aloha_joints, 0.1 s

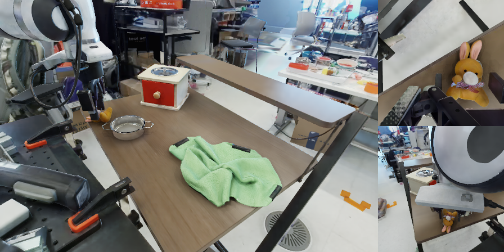R joints 33 32 -5 -132 1 164 66, 449 234 32, 0 -2 -100, 60 80 -2, 64. Camera 263 -374 355, 58 62 -53, 74 -67 4
[0.580, 0.562, -0.093, -2.311, 0.009, 2.868, 1.148, 0.73]

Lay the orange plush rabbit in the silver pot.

[0.553, 0.576, -0.061, -2.310, 0.034, 2.897, 1.135, 0.73]
